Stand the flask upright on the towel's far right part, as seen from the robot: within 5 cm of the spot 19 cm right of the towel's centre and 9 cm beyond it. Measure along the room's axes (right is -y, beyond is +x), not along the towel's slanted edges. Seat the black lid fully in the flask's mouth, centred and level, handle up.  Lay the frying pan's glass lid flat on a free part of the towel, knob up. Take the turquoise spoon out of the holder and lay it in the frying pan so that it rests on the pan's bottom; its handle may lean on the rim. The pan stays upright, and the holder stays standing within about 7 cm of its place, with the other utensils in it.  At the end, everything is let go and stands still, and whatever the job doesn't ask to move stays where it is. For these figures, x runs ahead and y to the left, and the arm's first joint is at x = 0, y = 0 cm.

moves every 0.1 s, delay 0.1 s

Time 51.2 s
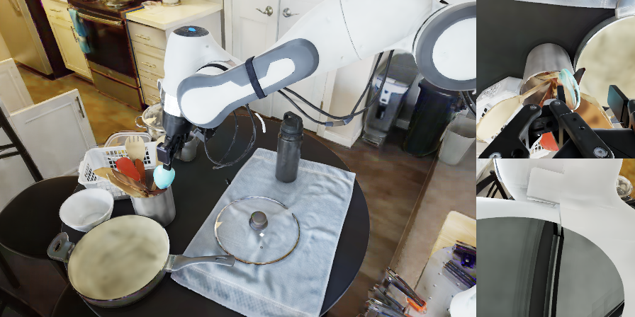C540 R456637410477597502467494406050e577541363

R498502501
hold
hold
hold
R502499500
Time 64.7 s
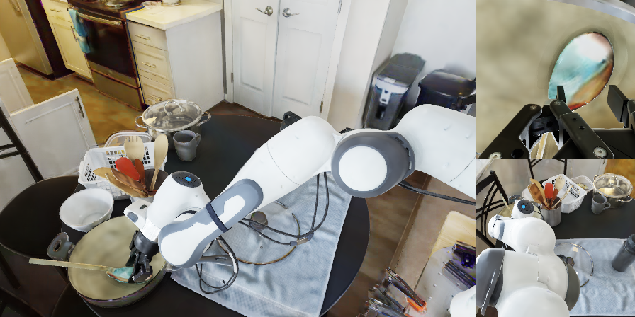C540 R425699367450585482535500406050e558587361

R518447504
R524432507
R530424507501500499538
R535423506501500499538
R536430504501500498535
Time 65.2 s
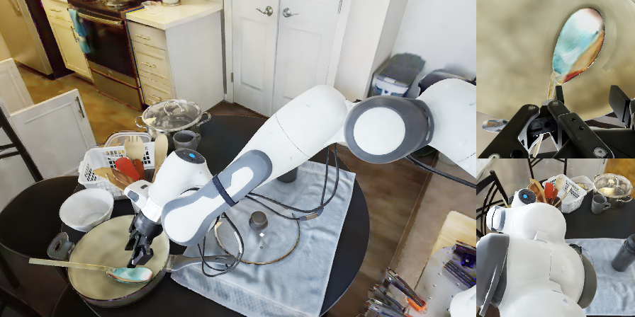C540 R428679370449584481535500406061e562573365

R536437503501500498526
R529459500500500498517
R522477497500500498509
R515490495
R508496495
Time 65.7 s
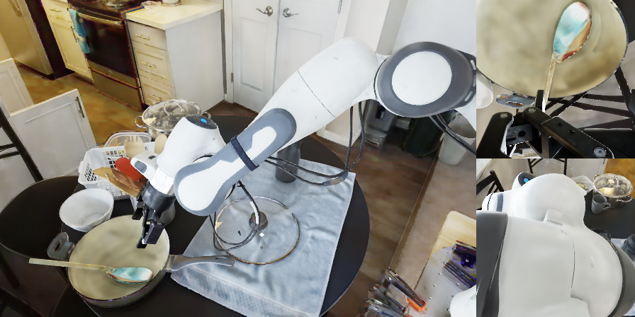C540 R436664372450585482535501407088e570557368

R504497496
R502495498
R500493499
R500493500
R499495501
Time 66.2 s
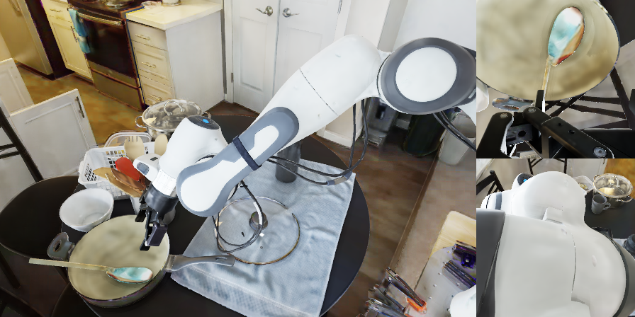C540 R438663371451585481535499406088e570556368

hold
hold
R499503501
R499503501
R499502501
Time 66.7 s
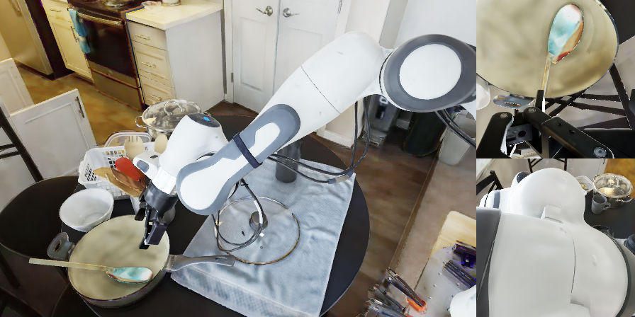C540 R438662371450585481534499406088e571555367

R499502501
R499502501
R499501501
R498501500
R498501499
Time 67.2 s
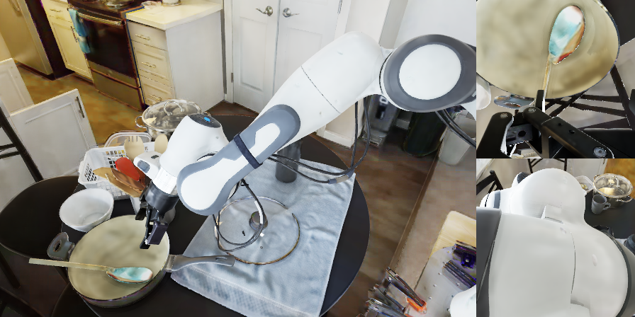C540 R438663371450585482535500406088e571555367

R498501499
R498501499
hold
hold
hold
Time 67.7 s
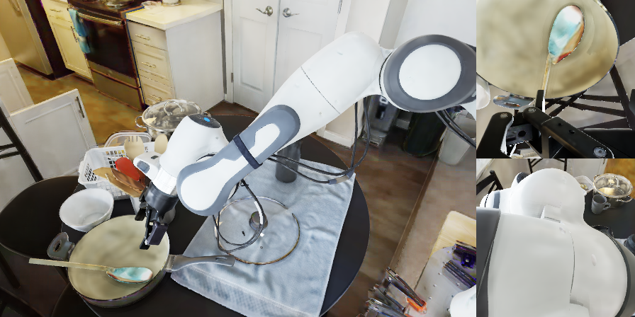C540 R438663371450585482535500406088e570555367

hold
hold
hold
hold
hold
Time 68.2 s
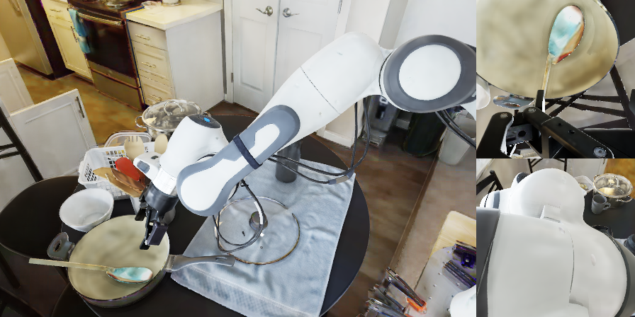C540 R438663371450585482535500406088e570555367

hold
hold
hold
hold
hold
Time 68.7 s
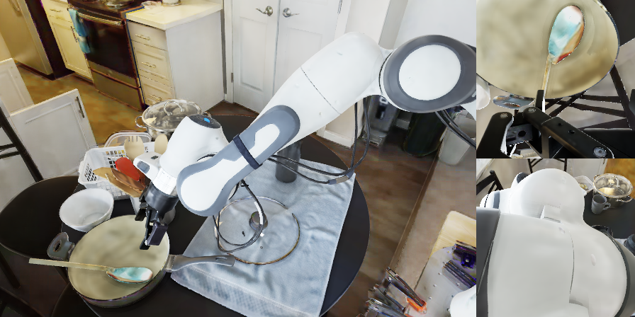C540 R438663371450585482535500406088e570555367

done
